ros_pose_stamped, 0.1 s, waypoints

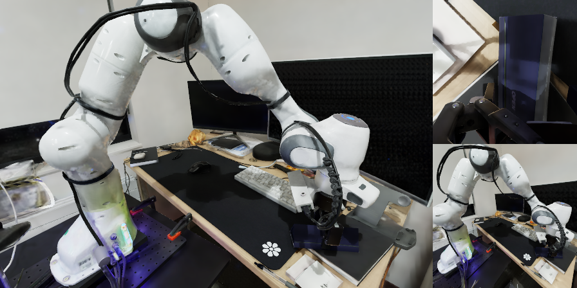R 513 331 38, -7 8 -99, -45 89 10, 83. Camera 565 -211 502, -56 75 -35, 81 59 -5
pose: {position: {x: 0.5127, y: 0.3306, z: 0.0381}, orientation: {x: 0.234, y: -0.971, z: -0.047, w: 0.026}}
gripper: {position: 0.0825}

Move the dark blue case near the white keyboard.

pose: {position: {x: 0.5183, y: 0.3324, z: 0.0254}, orientation: {x: 0.235, y: -0.971, z: -0.048, w: 0.012}}
gripper: {position: 0.0818}
